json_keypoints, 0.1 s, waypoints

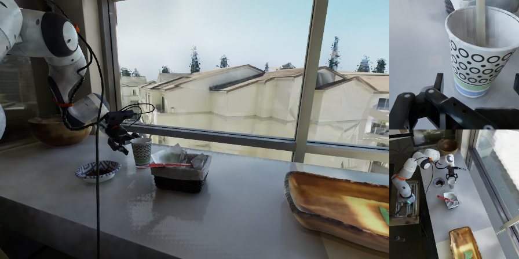R 544 141 62, -2 -89 -45, -100 2 1, 88. Camera -7 -470 343, 84 49 -23, 51 -86 1
{"arm": {"points": [546.5, 247.9, 115.8, 597.6, 139.7, 61.2, 489.8, 142.1, 62.0]}}

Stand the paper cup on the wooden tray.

{"arm": {"points": [539.9, 210.3, 112.8, 593.3, 104.6, 55.8, 485.9, 104.8, 56.0]}}
